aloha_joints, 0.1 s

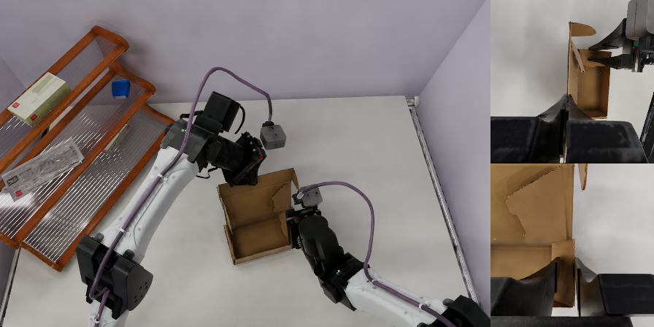R joints 33 89 33 24 17 10, 345 -129 60, 84 20 -51, 24 -97 0, 23. L joints -30 133 135 -64 36 31, 403 -31 175, 2 -71 -71, -95 -24 21, 1. Camera 58 13 918, 46 -3 -89, -4 -100 1
[-0.529, 2.316, 2.351, -1.123, 0.635, 0.544, 0.02, 0.584, 1.560, 0.572, 0.425, 0.299, 0.173, 0.27]

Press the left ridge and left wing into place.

[-0.529, 2.316, 2.351, -1.123, 0.635, 0.544, 0.00, 0.575, 1.568, 0.516, 0.488, 0.265, 0.145, 0.20]
